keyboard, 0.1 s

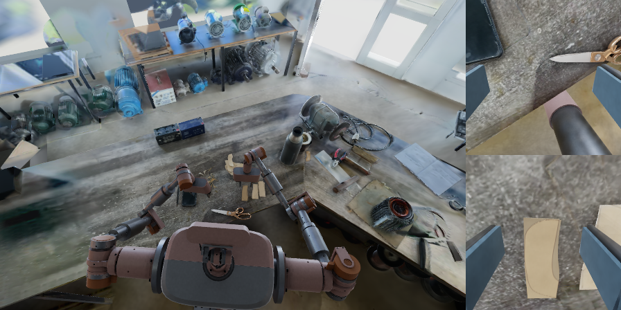R 92 1353 655, 1 100 0, 100 -1 -6, 54. L -147 1217 531, 18 98 3, 97 -18 -18, 78. Camera 1388, 1 84 54, 100 -1 0

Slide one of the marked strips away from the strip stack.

R> f1
